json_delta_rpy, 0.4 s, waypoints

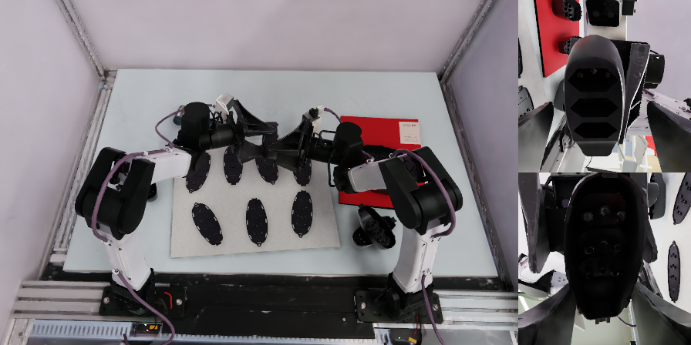R 338 -1 168, 24 97 -1, 0 -1 -100, 52. L 370 16 174, 35 -92 -17, 4 -16 99, 89. Camera -160 21 945, 49 1 -87, 2 -100 0

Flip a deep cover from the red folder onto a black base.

{"right": {"rotation": {"roll": 0.3, "pitch": -0.1, "yaw": 0.1}, "grip": 0.12}, "left": {"position": {"x": 0.1, "y": -0.1, "z": -2.9}, "rotation": {"roll": 0.2, "pitch": 1.1, "yaw": 0.3}, "grip": 0.55}}
